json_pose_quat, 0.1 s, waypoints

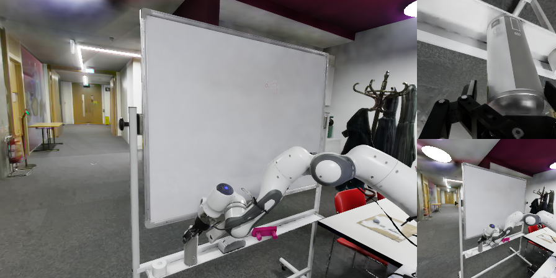R 700 453 47, 49 20 -85, -37 93 0, 88. Camera -128 861 652, 86 -50 -14, -50 -87 4
{"arm": {"position": [0.700, 0.453, 0.047], "rotation": [0.267, -0.179, 0.945, 0.053], "gripper": 0.088}}

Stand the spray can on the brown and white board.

{"arm": {"position": [0.701, 0.458, 0.048], "rotation": [0.270, -0.180, 0.944, 0.051]}}
